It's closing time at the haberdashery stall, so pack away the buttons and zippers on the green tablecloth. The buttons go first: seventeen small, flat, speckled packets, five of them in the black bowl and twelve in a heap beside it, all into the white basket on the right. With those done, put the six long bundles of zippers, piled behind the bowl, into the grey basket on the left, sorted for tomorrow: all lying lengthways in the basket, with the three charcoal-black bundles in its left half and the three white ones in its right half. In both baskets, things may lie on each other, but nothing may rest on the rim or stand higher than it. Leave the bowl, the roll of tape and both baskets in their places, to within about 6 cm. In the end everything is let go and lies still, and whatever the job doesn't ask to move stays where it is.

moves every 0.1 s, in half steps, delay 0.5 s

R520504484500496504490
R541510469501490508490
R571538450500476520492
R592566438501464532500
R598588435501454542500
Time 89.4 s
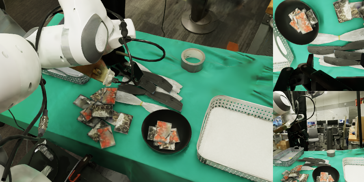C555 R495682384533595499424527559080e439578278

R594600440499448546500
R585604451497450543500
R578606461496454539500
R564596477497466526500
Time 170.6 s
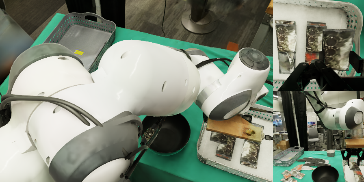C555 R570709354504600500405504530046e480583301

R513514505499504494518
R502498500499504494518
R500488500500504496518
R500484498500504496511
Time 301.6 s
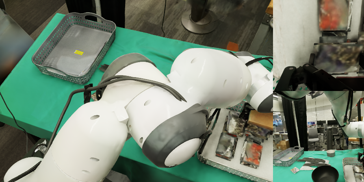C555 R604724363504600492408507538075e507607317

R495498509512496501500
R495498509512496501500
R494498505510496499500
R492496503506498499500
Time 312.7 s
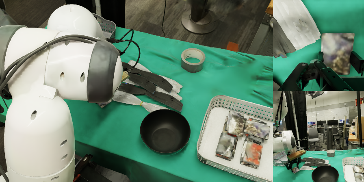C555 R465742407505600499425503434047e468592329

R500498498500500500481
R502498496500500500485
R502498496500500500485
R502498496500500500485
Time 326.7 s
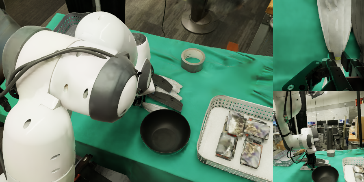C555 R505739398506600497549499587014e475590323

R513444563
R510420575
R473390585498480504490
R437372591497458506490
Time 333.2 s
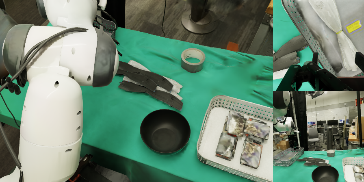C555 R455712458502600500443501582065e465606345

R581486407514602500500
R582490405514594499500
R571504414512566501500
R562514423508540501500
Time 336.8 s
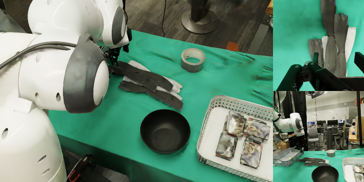C555 R486709430508599509550488586059e464587322

R563568542477498509500
R541560530485496506500
R524548520490496503500
R513542509492496503500
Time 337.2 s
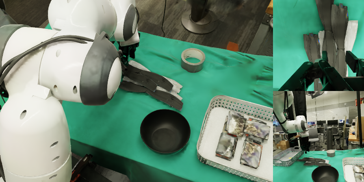C555 R495715432505600500553498585035e468593330

R506536499494496501500
R506530497496496500500
R508526497
R508522501
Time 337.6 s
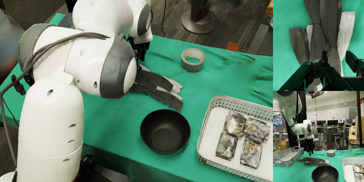C555 R503724437502600491554506584035e474602339

R510518501
R510516501
R510514501
R508510501
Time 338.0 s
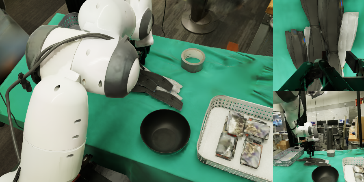C555 R503730437501599489554509584035e475607342

R508506501
R508504501
R508502501
R508502501
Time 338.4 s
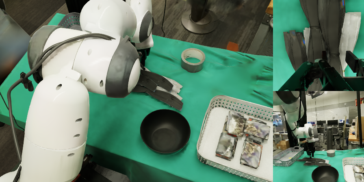C555 R503733437500599489554509584035e476608343

R504502504
R500502504
R498502504
hold
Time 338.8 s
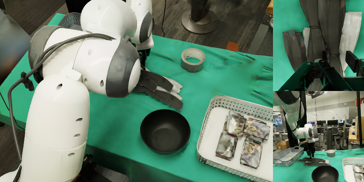C555 R503733437500599489553509584035e476608343

hold
hold
hold
hold
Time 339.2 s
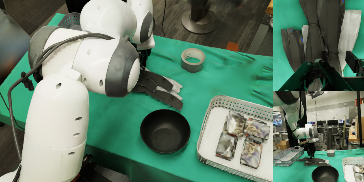C555 R504734437501599489552509585035e476608344

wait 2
R500502498
R500504496
R500508496
R500510498
R500510500
R502508502
R504508504
R505508508
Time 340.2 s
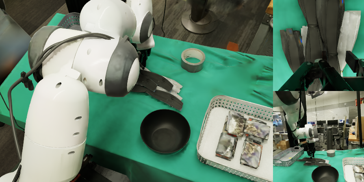C555 R504734437501599489552509585035e475609344

R505508508
R505508508
R505508508
R505508508
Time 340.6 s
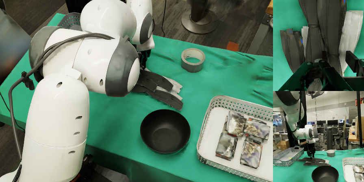C555 R504735437501599488552510585035e476609345

R505506506
R503504506
R502502504
R502502504
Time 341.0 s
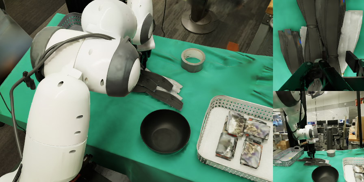C555 R505736437501599488552510585035e476610345

R502502504
R502502504
R502502504
hold
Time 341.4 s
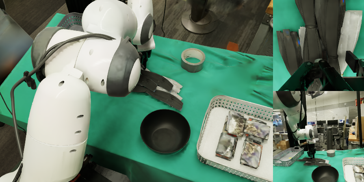C555 R505737438501599488552510585035e476611346

hold
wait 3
R500502498
R500504498
R500504498
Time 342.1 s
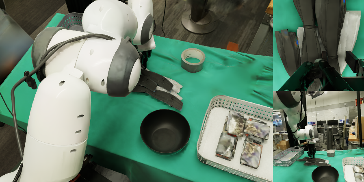C555 R505737438501599489552509585035e476611346

R500504498
R500504498500500500469
R500504498498500500469
R500502498498500500471
R500504496498500500480
R497504494498500500487
R497504494498500500491
R497502494498500500491
R499502494498500500491
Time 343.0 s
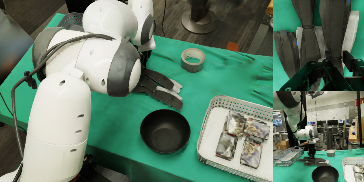C555 R505737439501599489552508585021e476611346

R499502494
R499502494
R500500496
R500500496
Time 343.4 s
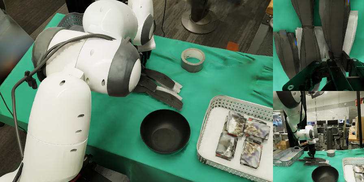C555 R505738438501599489552509585013e476611346

R500500496
R500500496
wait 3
R498476500
R498452504
R491414513500496500490
R484378522502494500490
R454346539506476499490
R427328548508458501490
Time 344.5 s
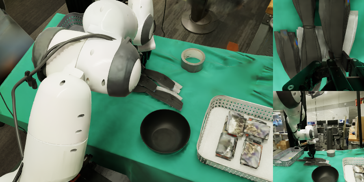C555 R505738438501599488552509585013e476611346

R389340556508438501490
R368358560508426501490
R356390562508414501490
R352416564508408499490
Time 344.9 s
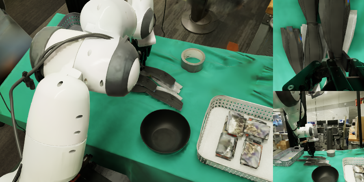C555 R505730438501599486550512586013e475609345

R354442564508404499490
R356460566508402499490
R358480567506400499490
R357496572506400501490
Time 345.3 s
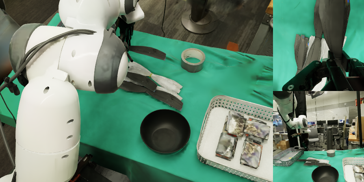C555 R488710446502599489522511597013e469603341

R355520578506402501490
R354538584506404501490
R362562583506412501490
R368580585506420503490
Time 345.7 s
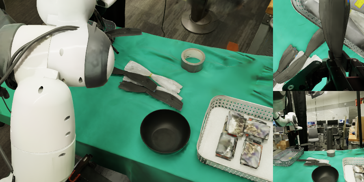C555 R463703453504600492473509596013e462603342

R396596580506436503490
R418604575508452503490
R449602568510470501490
R468596560512484501490
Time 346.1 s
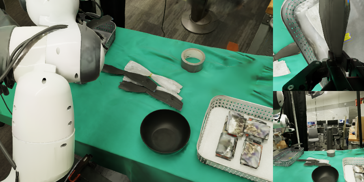C555 R439707459505600495429507570013e457610348

R485578552512494501490
R497560547512498501490
R505538544512498499490
R504522540512498499490
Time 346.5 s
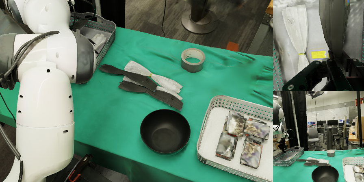C555 R422724464505600494410507544013e451623357

R504504536514498499490
R501492532512500499490
R501488526512500497490
R503488524512500497490
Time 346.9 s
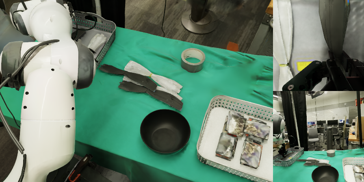C555 R420740466504600494408506540013e449634361

R503488524512500497523
R503488524512500497523
R503488524512500497523
R503486524512500497515
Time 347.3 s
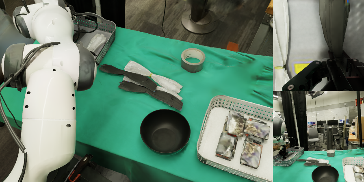C555 R420743467504600494408506540013e449637362

R503486524512500497507
R502486516508500497500
R501488508
R500490504
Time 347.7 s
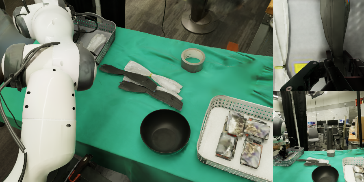C555 R420744467504600495408505540025e449637362

R502490500
R502492500
R502494498
R502498496
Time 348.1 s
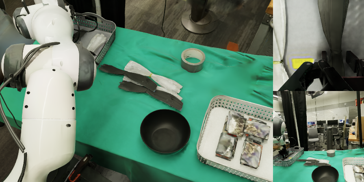C555 R420743470504600499408504539036e449637362

R501500494
R501502494
R501502494
R500500496
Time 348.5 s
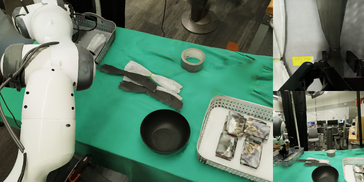C555 R420742471505600500408505539036e449636362

hold
R500468498500500500530
R498436498500500500530
R519402486500512500528
R539380472500526502520
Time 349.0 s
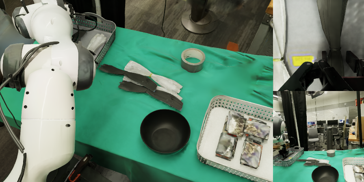C555 R420742471505600500408505540036e449636362

R569388450500550502512
R591404434502572504500
R600430423502586504500
R596448423504590504500
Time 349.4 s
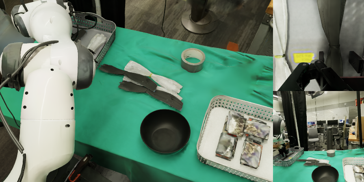C555 R420738471506600501409505540050e449633361

R585462427506592503500
R577468431506594503500
R572472436508594503500
R570474442508594501500
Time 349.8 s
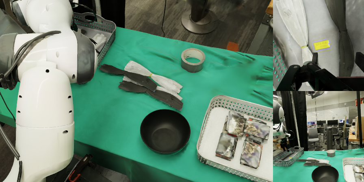C555 R431721468508600501422505562066e452620355

R570476444508594501500
R571476446508592499500
R577478446508592499500
R580480443506590499500
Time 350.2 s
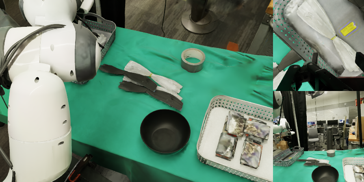C555 R447715458511599499460505592066e456607347

R581486445504574502500
R577488446504560502500
R563498453502536504500
R550508460503518506500
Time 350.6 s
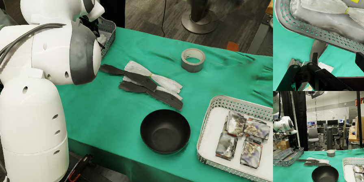C555 R463711449514599496509502600066e457600340

R520510482503506508500
R498508498505500508500
R481504512505498508500
R474502517505496508500
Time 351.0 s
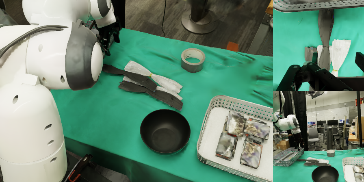C555 R480709440516598493546499589066e459596335

R474500519505496508500
R474500521505496508500
R478500516503496508500
R485500512503496506500
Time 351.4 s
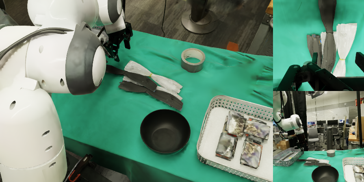C555 R487710434516598491552500586066e460594333

R493500509
R501500506
R502500504
R504502504
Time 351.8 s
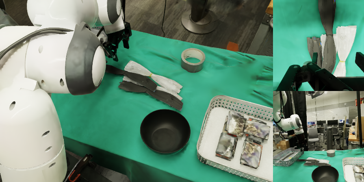C555 R485710435514599492552499585066e460593332

R504500504
R502500504
R500500504
R500502504
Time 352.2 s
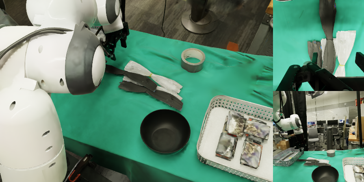C555 R484710436513599493551499586066e460593332

hold
hold
hold
hold
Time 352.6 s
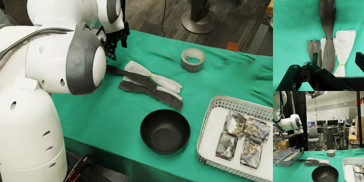C555 R484709436512599493550499586066e461594332

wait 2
R504526500498500500480
R506548497498500500480
R510570497496500500482
R512586497496500500491
R514596497
R516598496
R516586496
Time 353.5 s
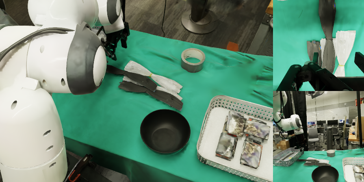C555 R484711436512599493550500586060e461594333

R513572495
R513550495
R512536495
R512522495
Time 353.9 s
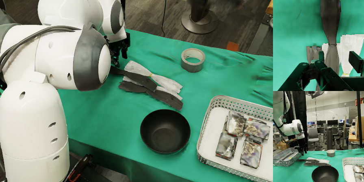C555 R485723436511599491551502586046e462599338

R510514497
R510510495
R510508495
R510504495
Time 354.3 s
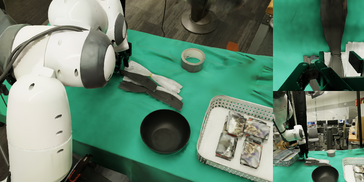C555 R486734435510599491551503586046e463603343

R510502495
R510500495
R510500497
R508500495500500496460
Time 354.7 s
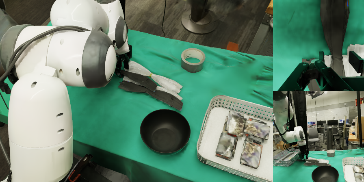C555 R486738435510599491551503586046e464605344

R506498495500500496460
R502498496498500496460
R500498496498498496469
R498500496500500498477
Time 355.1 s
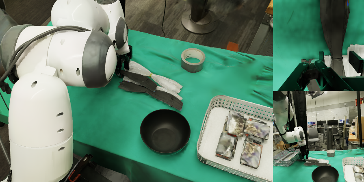C555 R487738435510599491551503586046e464605344

R500500496500500498485
R502500496500502498492
R502498496500502500492
R502498496500502500492
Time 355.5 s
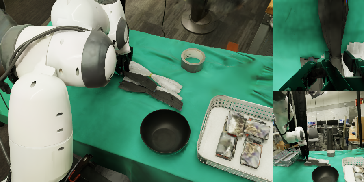C555 R488738435511599491551502586023e464605344

hold
hold
hold
R502474498
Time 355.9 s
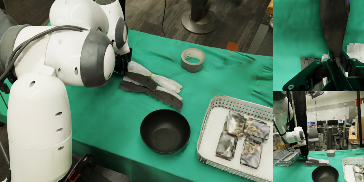C555 R488738435512599491550502586012e463605344

R504448498
R508408499500496500490
R510376495498492502490
R483350506498466504490
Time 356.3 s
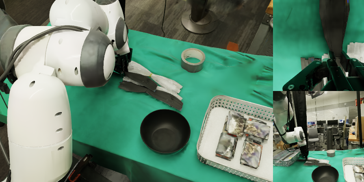C555 R488738435512599491551502586012e463605344

R458338519499442506490
R413370537497420508490
R383406553497406510490
R368454562495400511490
R369488568493396509490
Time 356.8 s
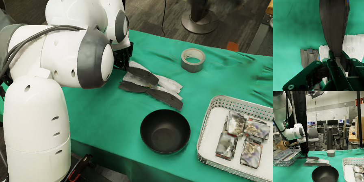C555 R489728436513599492550501587012e462601340

R377512572493396509490
R382526577491396507490
R382538583491396507490
R381546587491396507490
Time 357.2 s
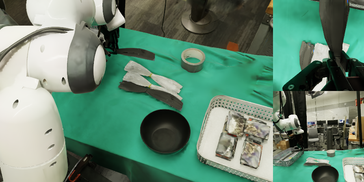C555 R480710440513599497521501598012e460594333

R373556594491398507490
R368564599489398507490
R372572598491410507490
R378578598490422505490
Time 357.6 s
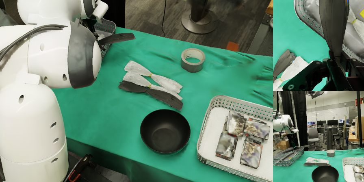C555 R457709448510600501464503593012e457597337

R397582588492450505490
R414582578494470505490
R446580562496486504490
R473576547498492504490
